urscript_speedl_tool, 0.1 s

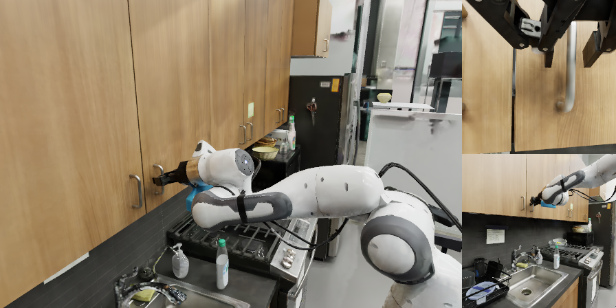R -226 340 900, -76 34 55, 59 0 81, 38. Camera 951, 0 28 96, 100 0 0

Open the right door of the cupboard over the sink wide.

speedl(in_tool([0.000, 0.000, 0.000, 0.00, 0.00, 0.00]), a=5)
rq_move(151)
